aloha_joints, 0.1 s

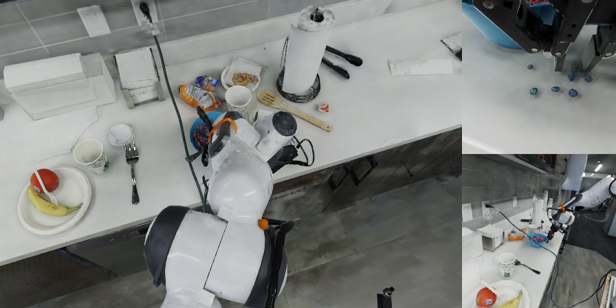R joints -30 26 12 -114 25 148 -77, 630 -162 18, 26 24 -94, 60 -80 -4, 27. Camera 101 -113 1037, 45 0 -89, 1 -100 0
[-0.525, 0.455, 0.216, -1.992, 0.435, 2.576, -1.346, 0.30]

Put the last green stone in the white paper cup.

[-0.495, 0.464, 0.192, -1.991, 0.391, 2.614, -1.304, 0.30]
